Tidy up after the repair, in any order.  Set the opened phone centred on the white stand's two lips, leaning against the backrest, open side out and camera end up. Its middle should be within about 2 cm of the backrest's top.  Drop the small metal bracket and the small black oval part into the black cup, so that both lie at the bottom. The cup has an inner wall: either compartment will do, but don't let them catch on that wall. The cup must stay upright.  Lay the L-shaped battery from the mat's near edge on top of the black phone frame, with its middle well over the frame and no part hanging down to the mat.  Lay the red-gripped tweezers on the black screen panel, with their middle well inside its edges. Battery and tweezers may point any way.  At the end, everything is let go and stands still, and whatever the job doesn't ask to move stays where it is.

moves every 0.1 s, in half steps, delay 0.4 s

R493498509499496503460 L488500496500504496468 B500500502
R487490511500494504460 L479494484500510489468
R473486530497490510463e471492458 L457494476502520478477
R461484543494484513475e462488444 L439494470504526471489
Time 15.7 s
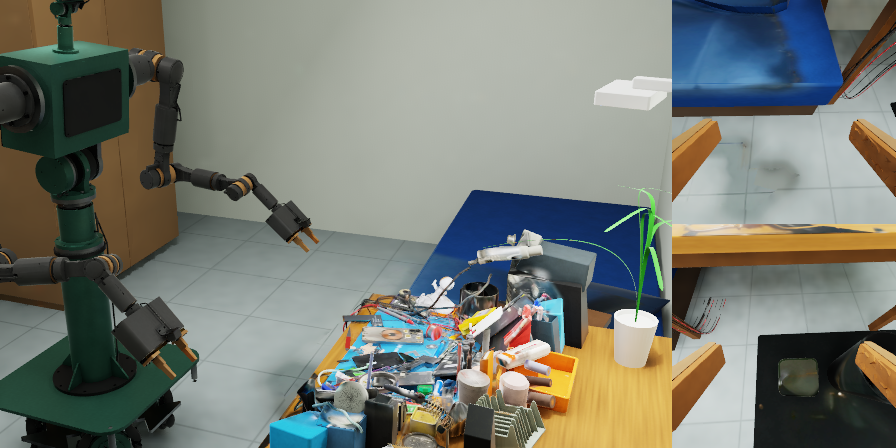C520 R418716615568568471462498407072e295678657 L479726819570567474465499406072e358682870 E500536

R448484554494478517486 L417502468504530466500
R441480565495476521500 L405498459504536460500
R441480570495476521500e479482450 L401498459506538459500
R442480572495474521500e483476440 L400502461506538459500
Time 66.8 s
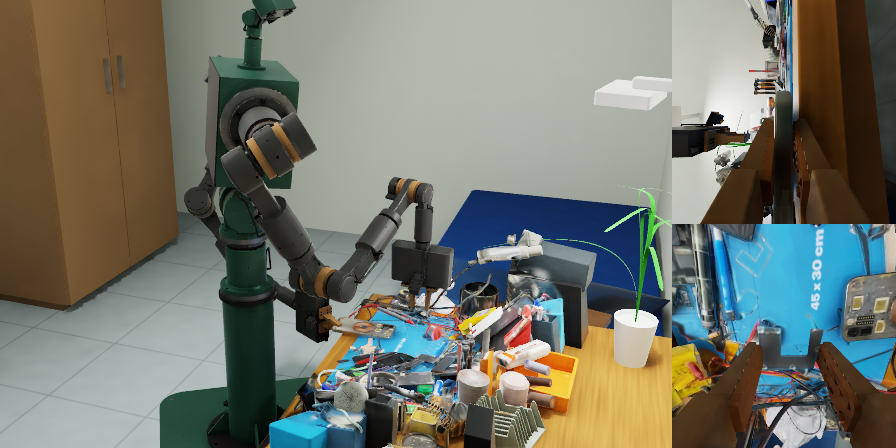C520 R550707674500600500411500545029e498671631 L501728685562500422500600500008e404674763 E470560

R552484603498494492490
R563488590497492490490
R579498555495496491490
R592504527495498491490
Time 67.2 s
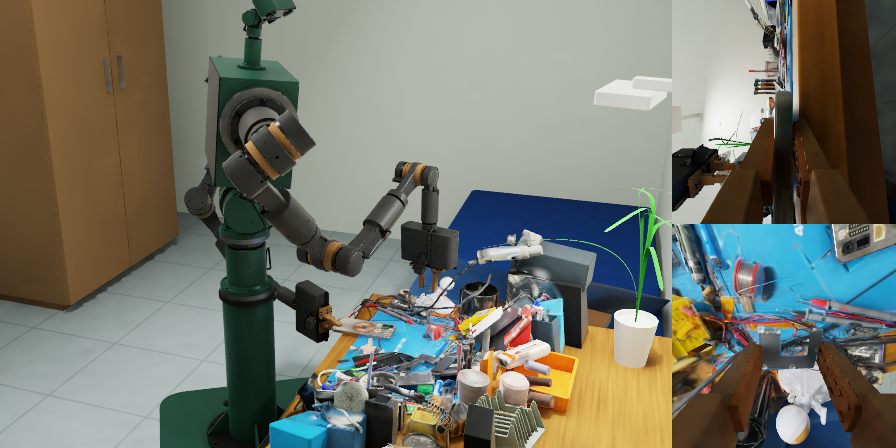C520 R557702692502600498419503559029e503662646 L501728685562500422500600500008e404674763 E470560

R585512510496500493490
R573520499498500494490
R550524493
R531526493
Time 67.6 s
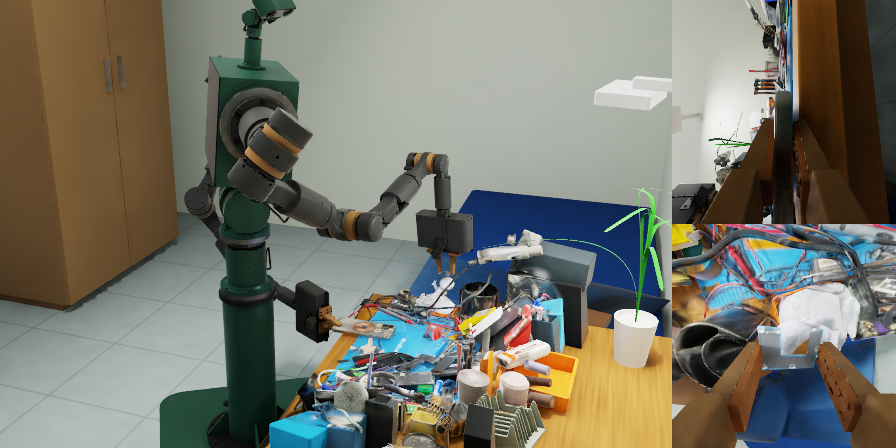C520 R572701709509600497417509556029e514648656 L501728685562500422500600500008e404674763 E470560

R515520495
R506514498
R502508499
hold
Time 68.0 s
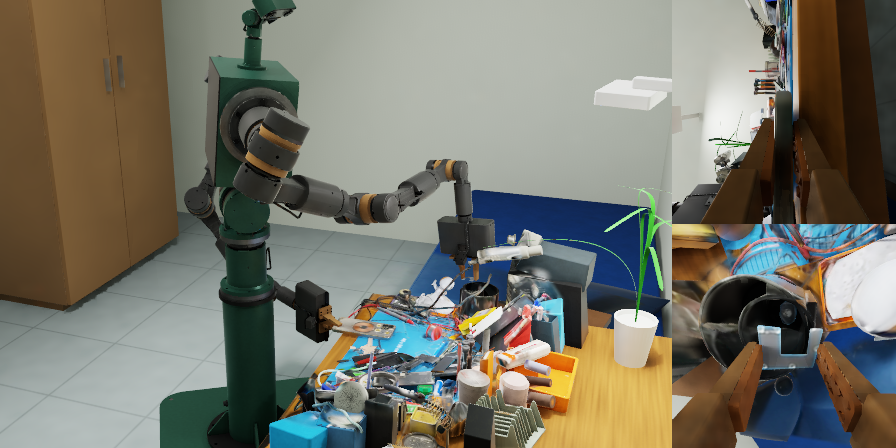C520 R586706709513599496418513556029e522639658 L501728685562500422500600500008e404674763 E470560

R500500500499500498514
R500500500499500498512
R500502500500500500506
hold
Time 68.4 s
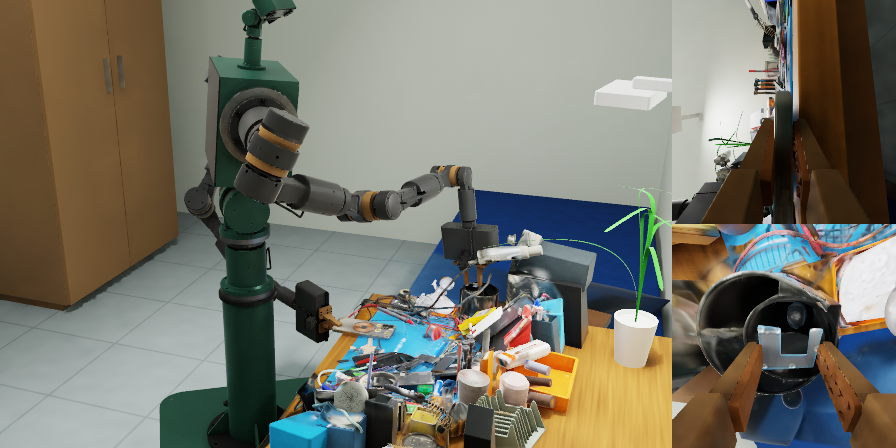C520 R588708708512599495418513556029e523637658 L501728685562500422500600500008e404674763 E470560

hold
hold
hold
hold
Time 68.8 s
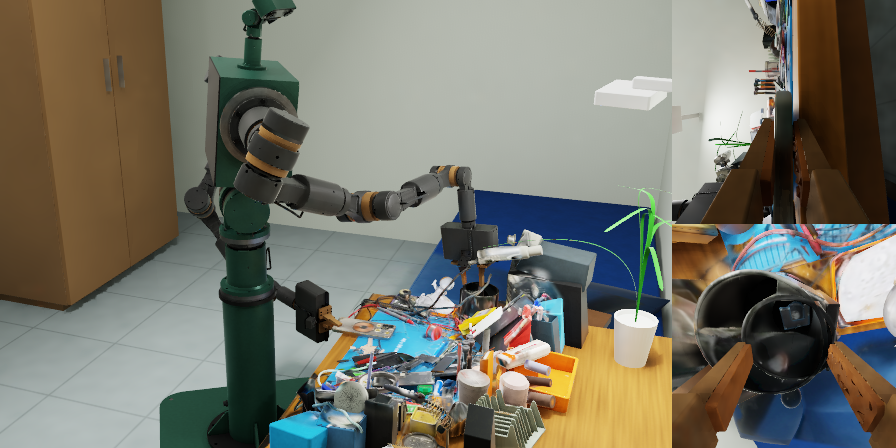C520 R588708708513599495418513556040e523638658 L501728685562500422500600500008e404674763 E470560

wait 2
R494490502
R489480503
R464470505501500504500
R439464506
R416470498507502508500
R401474490512504511500
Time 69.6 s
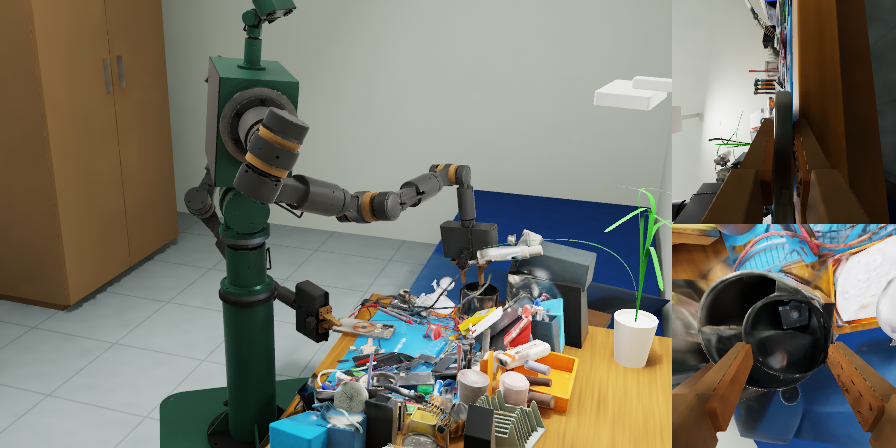C520 R587707709513599495418513556040e522639657 L501728685562500422500600500008e404674763 E470560

R411474462523512514500
R423476433532520517500
R438476406541528517500
R452470395547530517500
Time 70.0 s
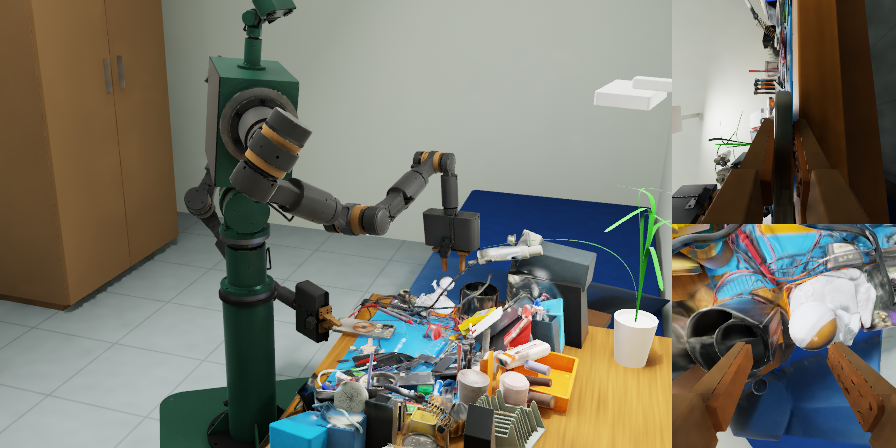C520 R572699709508600498418508556040e515647655 L501728685562500422500600500008e404674763 E470560

R457478396549534519495
R460484408549536517495e426540474
R461490420551538516500e419532487
R463496432553538516500
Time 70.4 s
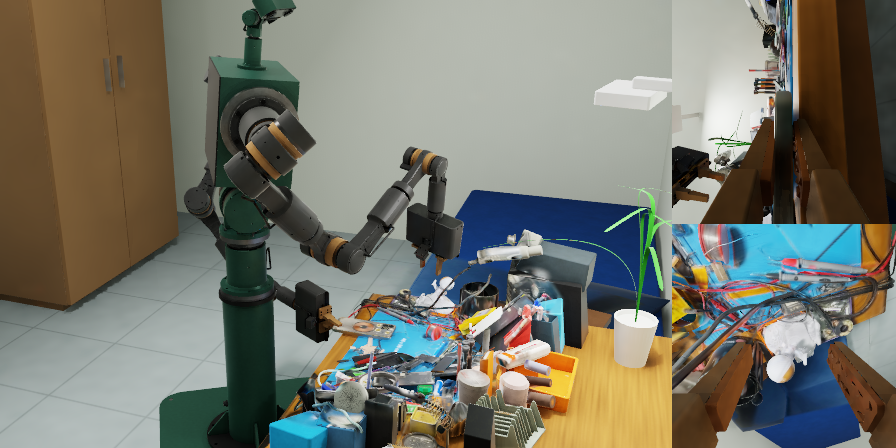C520 R557693694498597524428482567040e501664645 L501728685563500422500600500008e404674763 E470560

R464500434551538516500 L500496500
R464500434553540516500 L500494500
R465498433553540516500 L504478499498502499493
R464500434551540516500 L507464496496504499493
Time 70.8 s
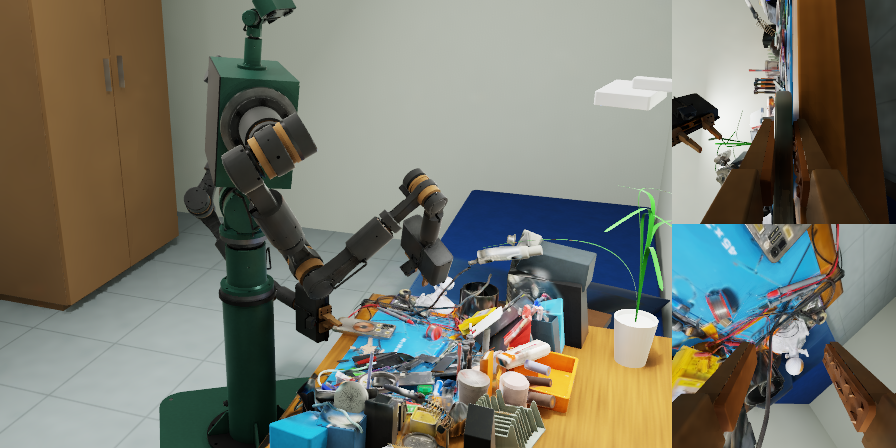C520 R548689675497580559452447570036e485673638 L501728685563500422500600500008e404674763 E470560

R467502437546536515500 L518448490491512497493
R470504442541532513500 L529434485486518496493
R479504458528524510500 L540426482481522493493
R486504475517516508500 L548422477477528492493
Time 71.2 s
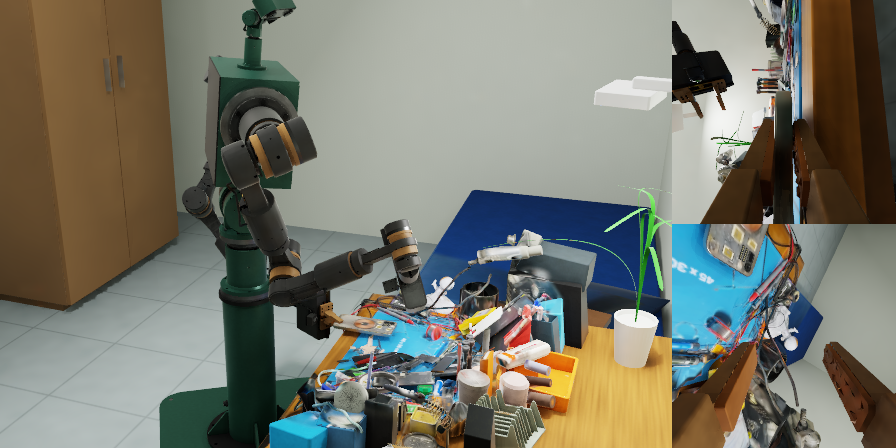C520 R540689661511550586479417552036e469676637 L502725685562499422499600498008e404675764 E470560

R494500487509508503500 L548432479481526491493
R497502497 L547438482483522491493
L534456488486516496493
L522472491493510496493
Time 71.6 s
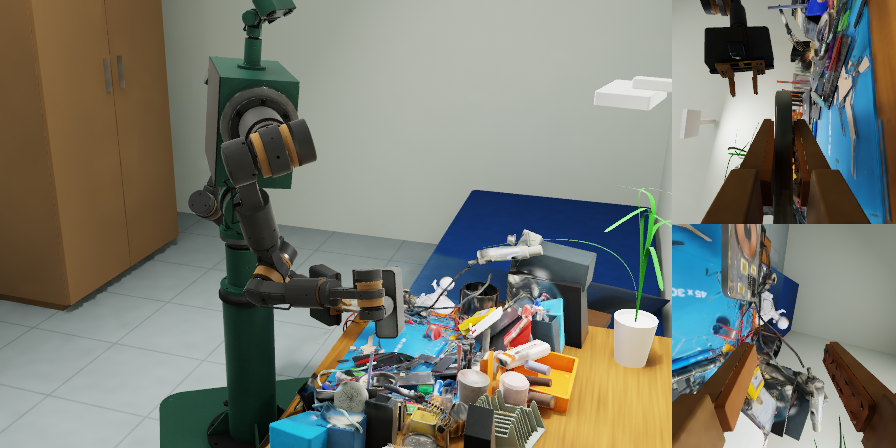C520 R535689651527528592495405530036e460676637 L508710681550487414501599485008e412678770 E470560

L511484497497504497493
L504496499
hold
hold
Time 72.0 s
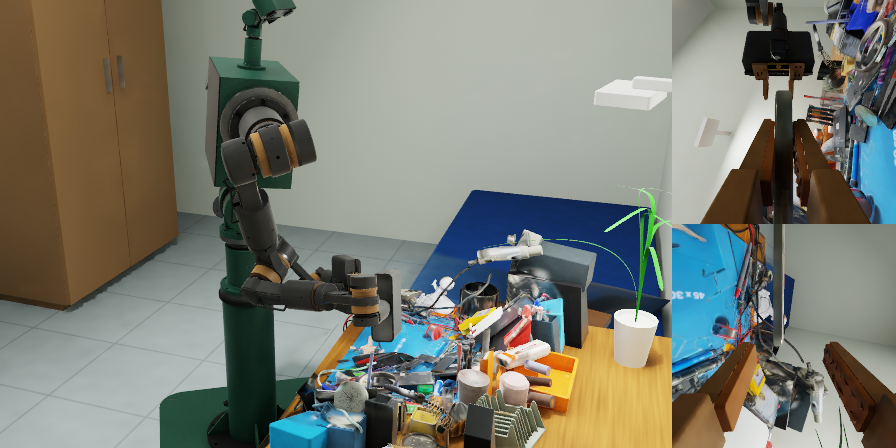C520 R534689650528526592496404528036e459675637 L516699678536474410502596473008e429680773 E470560

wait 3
R505502509
R508506519
R512512534
R518516547
R517514549
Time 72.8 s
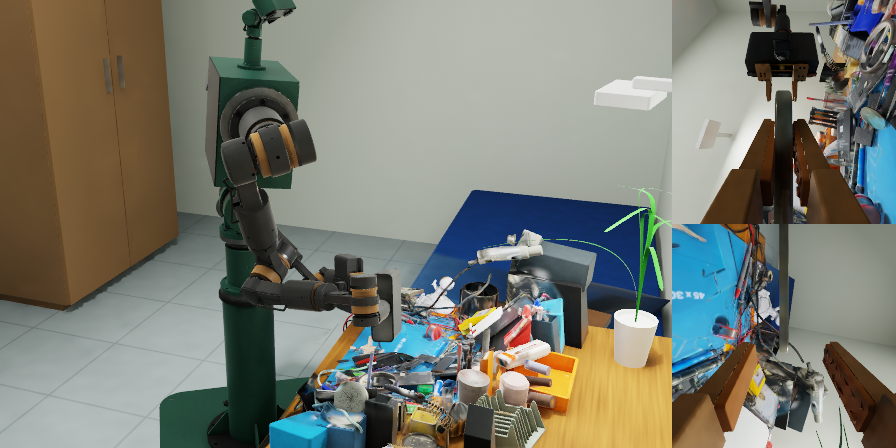C520 R535689650528526592497404528036e459675637 L517698677534473410503596473008e431680773 E470560

R515512543
R509508529
R503504516
R502502506500500500464
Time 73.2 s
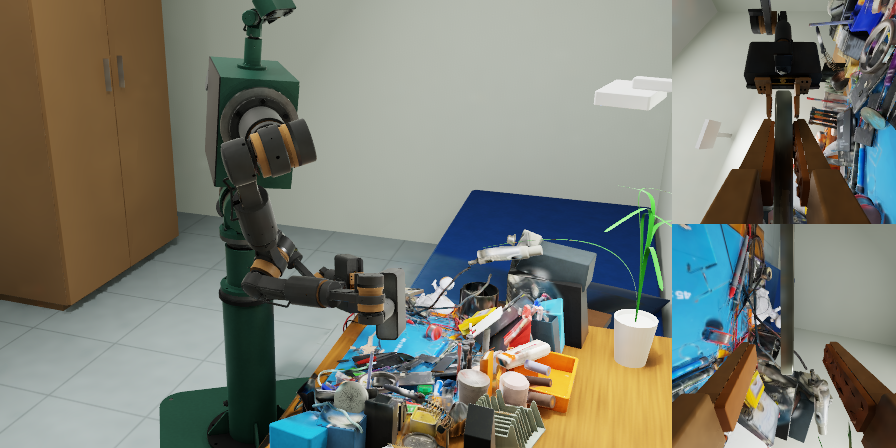C520 R538691658529525592497404528036e458673641 L517698677534473410503596473008e432680773 E470560

R501500502500500500464
R500500500500500500474
R499500498500500500485
R500500500500500500493
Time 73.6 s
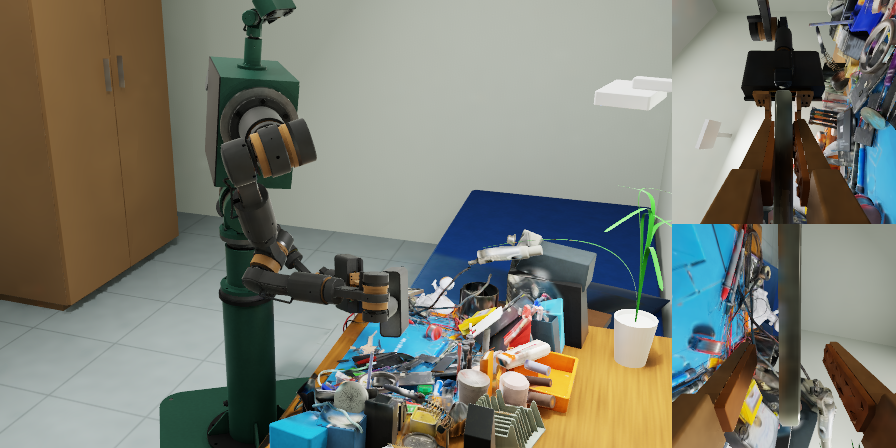C520 R540693663528525592497404527031e458672644 L517698677534473410503596473008e432680773 E470560

R500500500500500500493
R499500498500500500493
hold
hold
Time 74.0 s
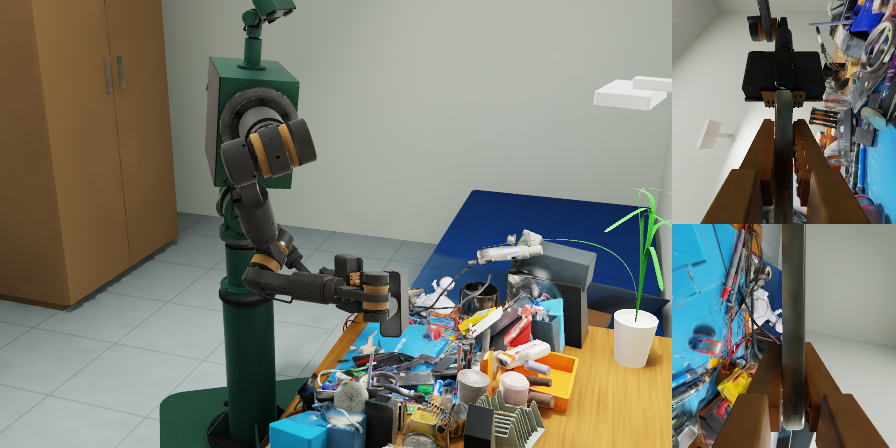C520 R540693663528526592497404528007e458672644 L517698677534473410503596472008e432680773 E470560

hold
hold
L500500500500500500523
L500500500500500500523
L498502501500500500516
L500500500500500500505
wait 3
R507500496 L497502505
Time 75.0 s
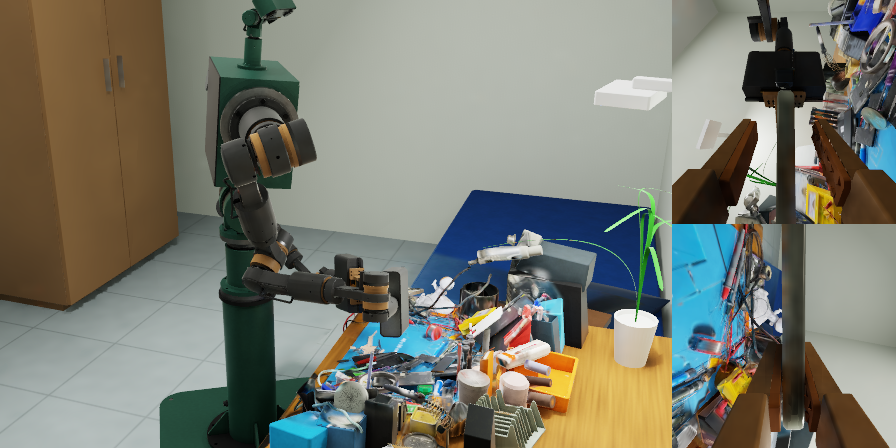C520 R540693663528526592496404528007e458672644 L517698677534473410503596472030e431680773 E470560

R516498489 L495504512
R535490479498496494493 L490508524
R554482471499492490493 L486512536
R573476466496484480493 L484514538
R585470464494478473493 L486514536
R593466462495474468493 L489510526
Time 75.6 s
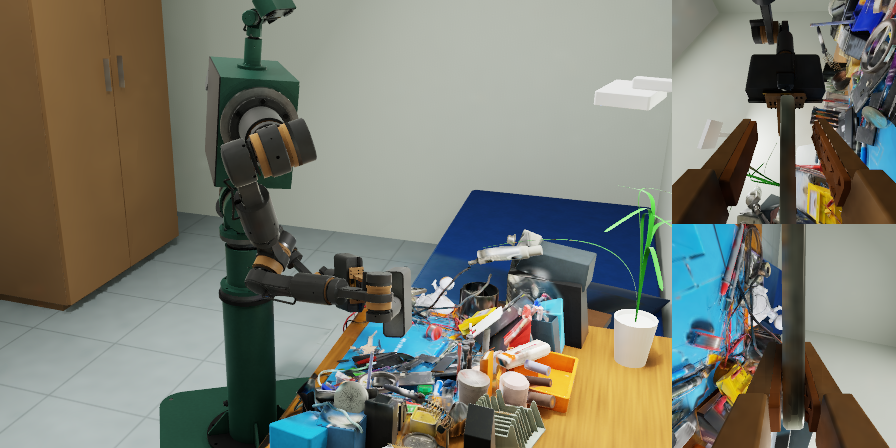C520 R542693662528525593495404528007e462673642 L516698679534473410504596472030e431681774 E470560

R599462462494470466493 L493506519
R599462462494472466493 L496502507
R597464462494472466493
R594468465495474468493
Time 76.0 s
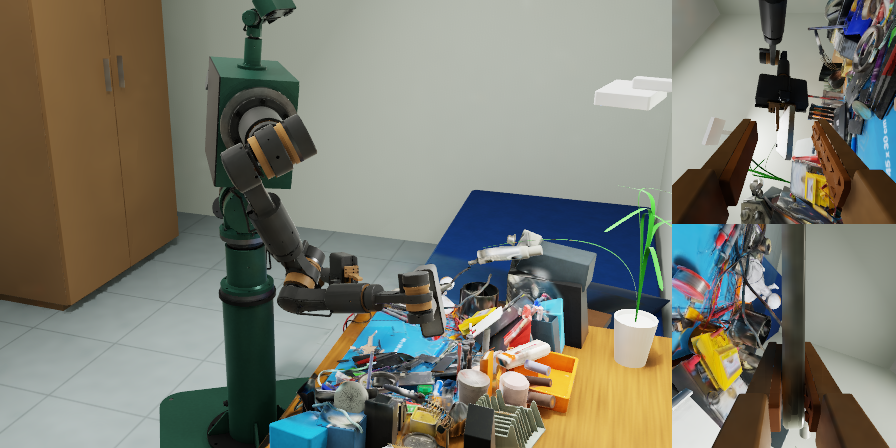C520 R558687655519524595476407528007e481677630 L513700686534473410504596472030e428682779 E470560

R591474468495476470493
R578490474495480476493
R567502480497486484493
R544504487499492490493
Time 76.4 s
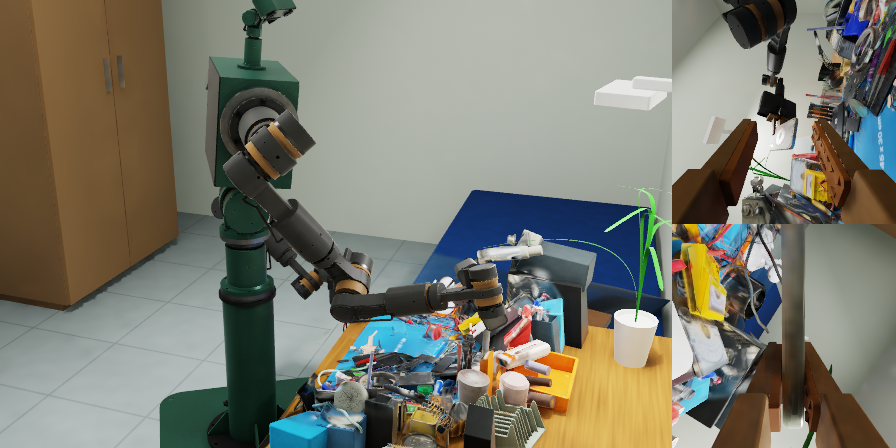C520 R579680648503525597448418523007e509673615 L513701688534473410503596472030e427682780 E470560

R525504494498496494493
R511504497
hold
hold
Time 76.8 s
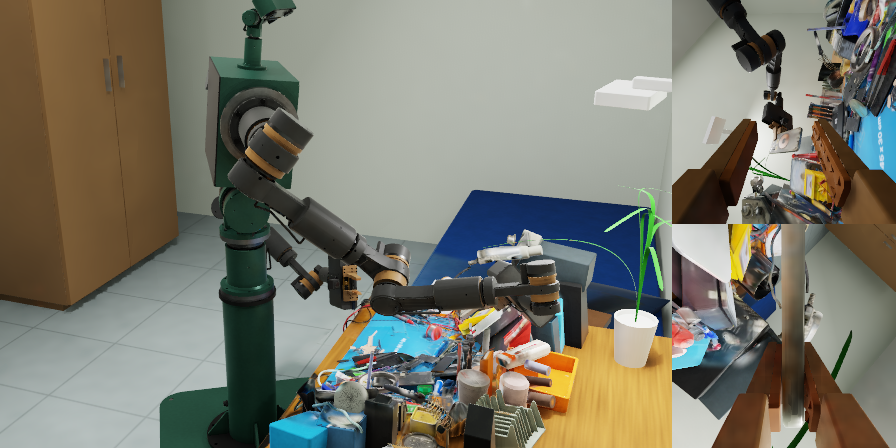C520 R594678643494527596433428517007e526664604 L513701688534473410503596472030e427682780 E470560

hold
R504506499
R507510496
R510516493
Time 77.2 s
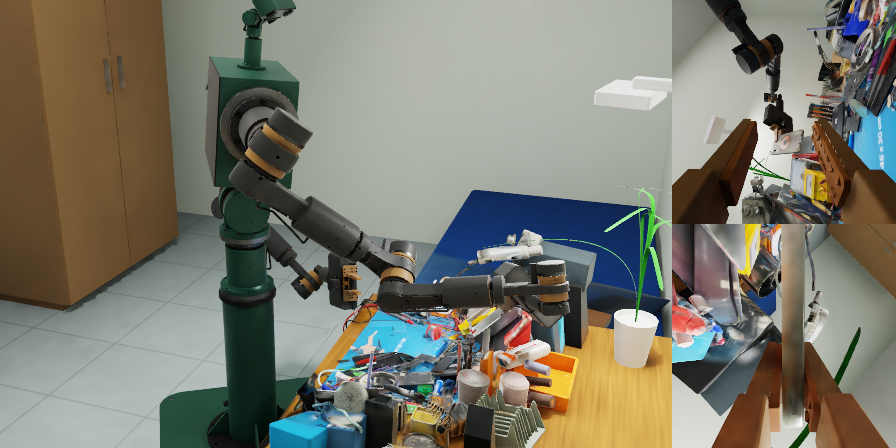C520 R596679643494528596431429516007e529662602 L513701688534473410503596472030e427682780 E470560

R514522490
R512520492
R507516496
R503510497e501498481
R502506499e499500482
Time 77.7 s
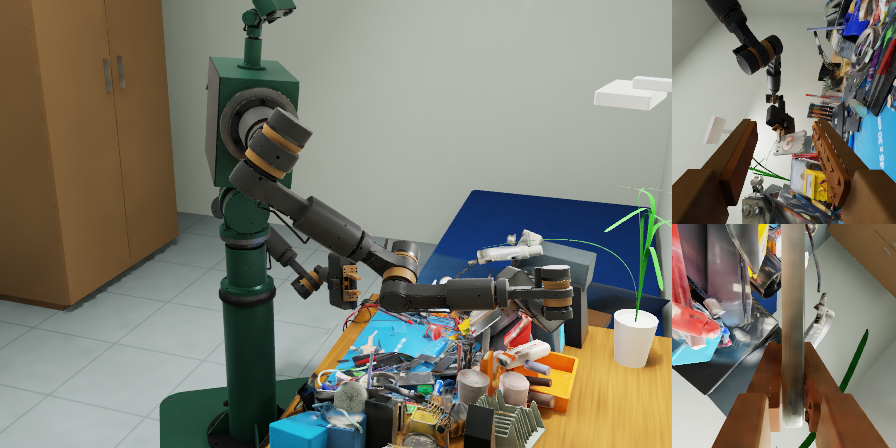C520 R598682642493528596431429516007e530661600 L513701688534473410503596472030e427682780 E470560

R499506498
hold
R500502500500500500517
R500502500500500500517
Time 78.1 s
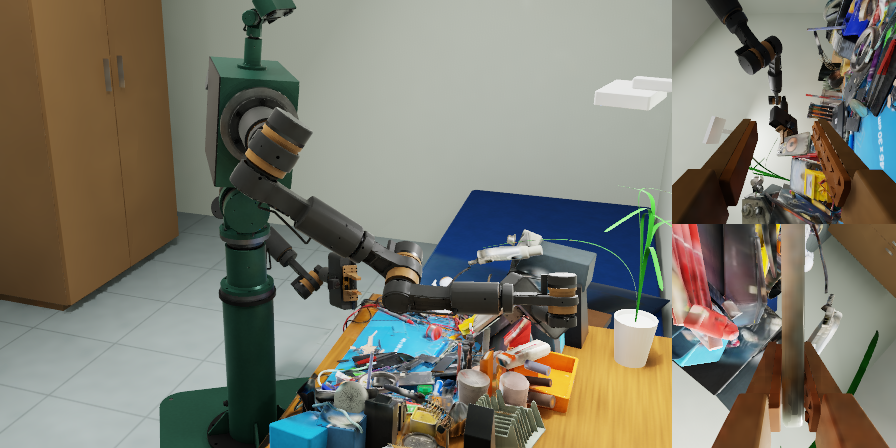C520 R600684641494528596431430516007e531660597 L513701688534473410503596472030e427682780 E470560

R500500500500500500511
hold
hold
hold
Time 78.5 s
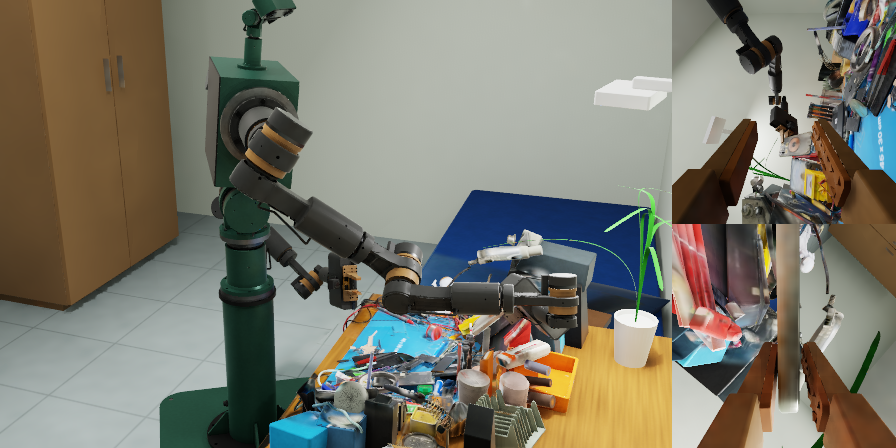C520 R600685641494528596431430516018e531660596 L513701688534473410503596472030e427682780 E470560

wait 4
R499498490
R501496481
R504488463
R503480449
R506470442
R504460438
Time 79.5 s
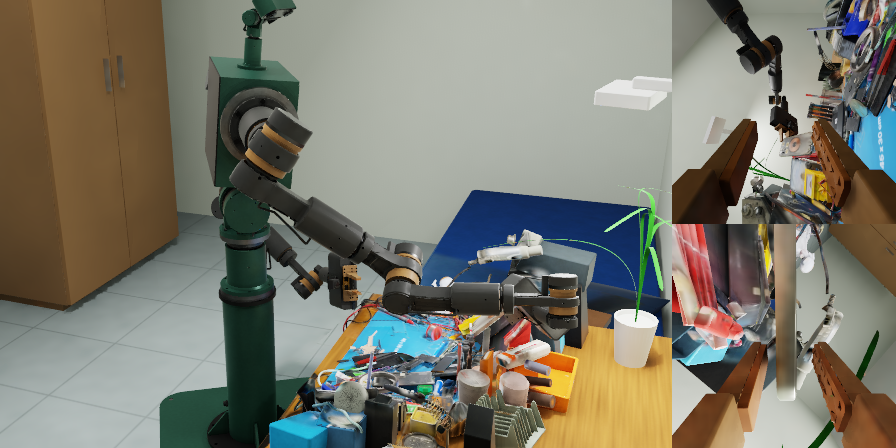C520 R600685639494528596431429516024e531659595 L513701688534473410503596472030e427682780 E470560

R505466453
R505476467e505486467
R501488483e501492475
R500500494
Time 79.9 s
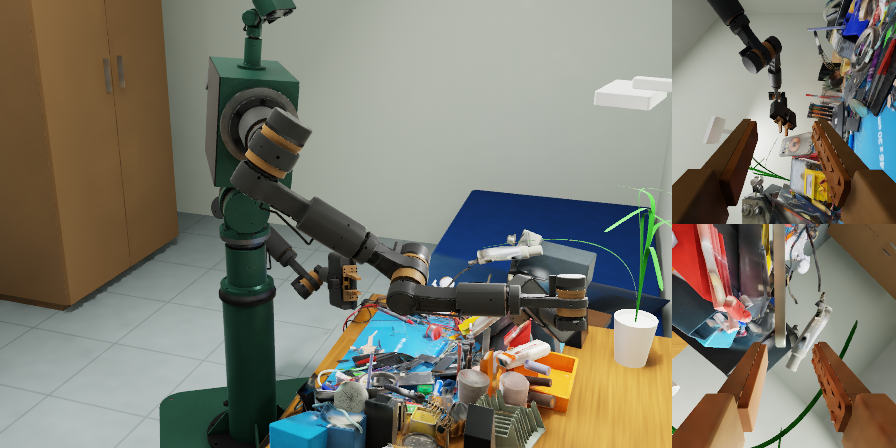C520 R600679628494528596431430516024e533657589 L513701688534473410503596472030e427682780 E470560

hold
hold
hold
hold
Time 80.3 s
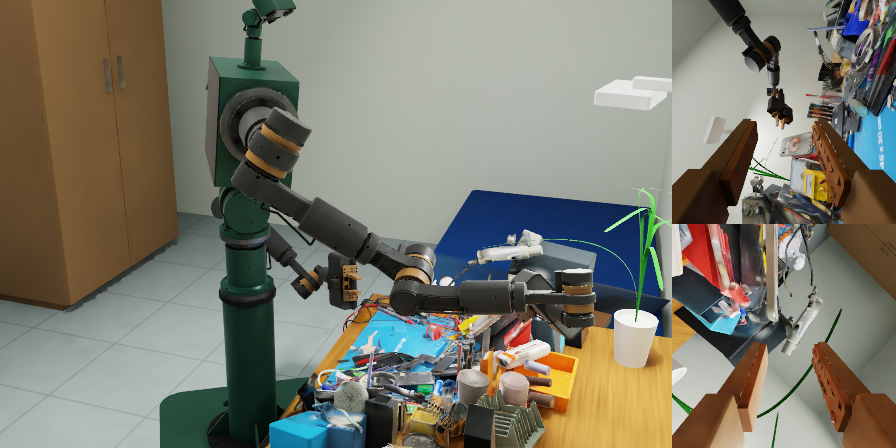C520 R601674622494528596431430516024e535654584 L513701688534473410503596472030e427682780 E470560

hold
hold
hold
hold
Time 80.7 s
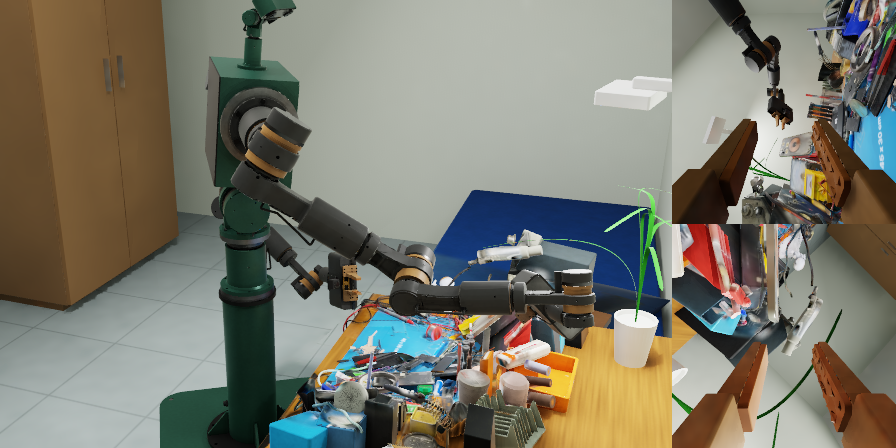C520 R601674622494528596431430516024e534654584 L513701688534473410503596472030e427682780 E470560

hold
hold
hold
hold
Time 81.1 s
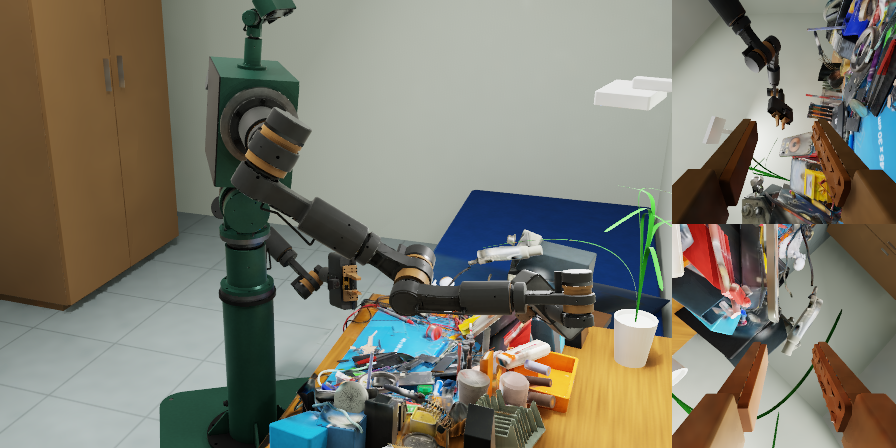C520 R601675622494528596431430516024e534654584 L513701688534473410503596472030e427682780 E470560

hold
hold
hold
hold
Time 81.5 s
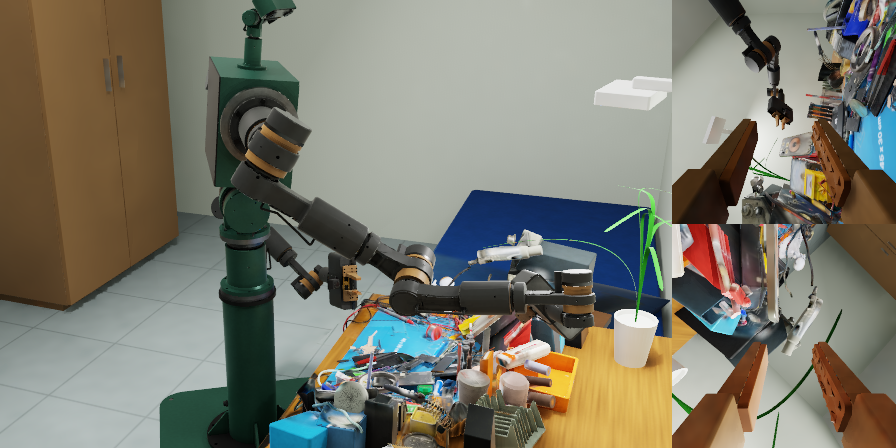C520 R601675622494528596431430516024e534654584 L513701688534473410503596472030e427682780 E470560

done
